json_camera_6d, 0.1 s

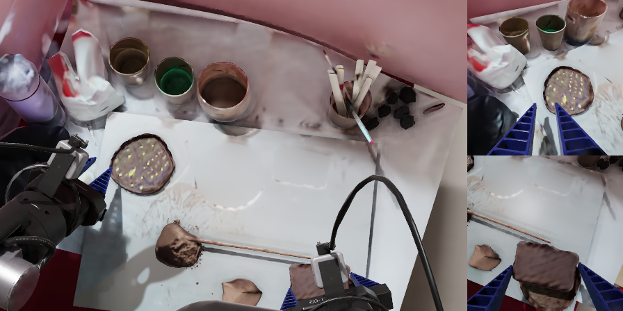R 132 193 1154, -14 -33 93, 97 -24 6, 94. L -207 17 1205, 41 -48 77, 85 52 -12, 29. Camera 1230, 0 -24 -97
{"right": {"position": [0.132, 0.193, 1.154], "rotation": [-0.201, -0.912, -0.357, 0.969, -0.238, 0.064], "gripper": 0.094}, "left": {"position": [-0.207, 0.017, 1.205], "rotation": [0.342, -0.705, -0.622, 0.845, 0.519, -0.124], "gripper": 0.029}}

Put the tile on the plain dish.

{"right": {"position": [0.136, 0.213, 1.161], "rotation": [-0.229, -0.908, -0.351, 0.960, -0.271, 0.075], "gripper": 0.053}, "left": {"position": [-0.212, 0.017, 1.205], "rotation": [0.344, -0.709, -0.616, 0.847, 0.517, -0.122], "gripper": 0.028}}
